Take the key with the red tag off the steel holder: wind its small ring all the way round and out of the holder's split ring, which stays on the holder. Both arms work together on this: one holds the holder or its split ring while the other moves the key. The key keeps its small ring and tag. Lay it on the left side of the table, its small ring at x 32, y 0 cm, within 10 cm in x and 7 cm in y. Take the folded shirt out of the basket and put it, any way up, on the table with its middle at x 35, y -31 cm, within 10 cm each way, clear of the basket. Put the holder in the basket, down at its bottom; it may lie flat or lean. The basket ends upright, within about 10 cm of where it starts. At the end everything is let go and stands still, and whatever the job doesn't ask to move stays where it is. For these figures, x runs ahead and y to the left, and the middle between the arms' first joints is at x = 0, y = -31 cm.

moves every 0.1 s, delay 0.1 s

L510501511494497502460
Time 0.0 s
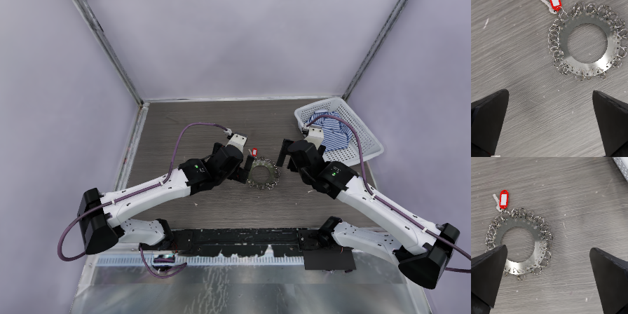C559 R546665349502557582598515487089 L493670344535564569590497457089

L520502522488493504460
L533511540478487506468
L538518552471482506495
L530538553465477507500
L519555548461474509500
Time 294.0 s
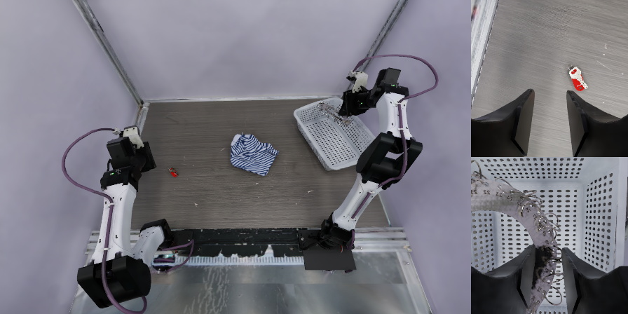C559 R607670407475574563594502535030 L406672351481564574597498526036

R501497497
R500499497
R500502498
R501505498
R501507499
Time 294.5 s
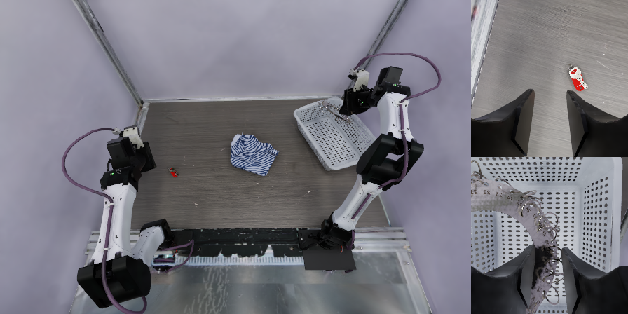C559 R607668407476572564594501535030 L406672351481564574597498526036

R501506499
R501505499
R501503500
R501503500
R501503500
R501503500
R503512500500500497490
R505522500501500494490
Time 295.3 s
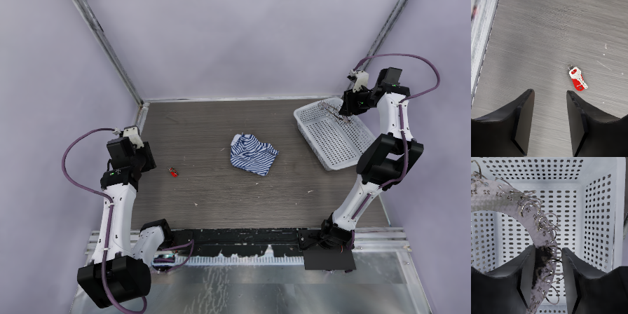C559 R607669407475573564594501535030 L406672351481564574597498526036

R508536500503500489490
R511539502507500484490
R513538508511500480490
R517535514514499478490
R515532519515499479490
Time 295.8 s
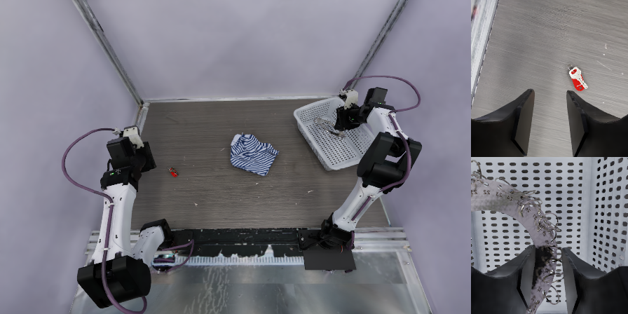C559 R609690402483577561594495534030 L406672351481564574597498526036

R513532520514498481490
R510525520513499484490
R508521520511499487490
R506513518508499491490
R503510515505499494490
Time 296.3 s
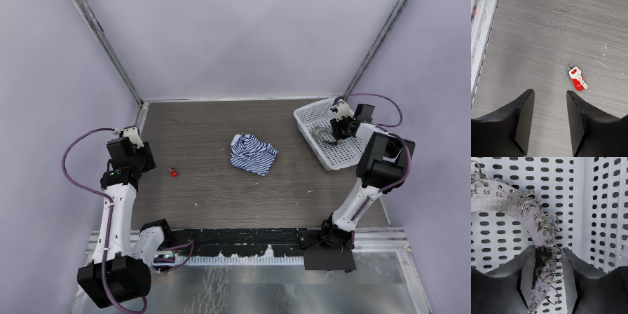C559 R612702403494572569591476533030 L406672351481564574597498526036

R501508510503499496490
R500508507501499497490
R498510504
R498511503
R498510502
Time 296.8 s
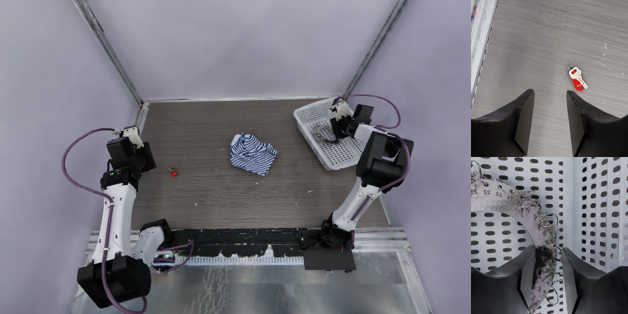C559 R614703406496569572590471532030 L406672351481564574597498526036

R498508502
R499504500
hold
hold
R500502500
